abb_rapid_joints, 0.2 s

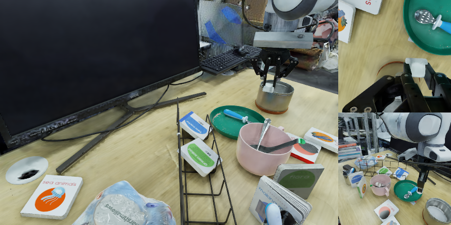R joints -10 21 -8 -112 -2 131 52, 569 -197 132, -7 -7 -100, 93 37 -9, 24. Camera 351 502 432, 57 -62 -54, -72 -69 3
MoveAbsJ [-10.4,20.6,-7.5,-112.3,-2.2,130.7,51.7], vmax, fine, tool0;
g_MoveTo 24.4;

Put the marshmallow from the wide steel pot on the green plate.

MoveAbsJ [-8.6,16.1,-6.1,-119.4,0.2,135.6,55.0], vmax, fine, tool0;
g_MoveTo 24.9;
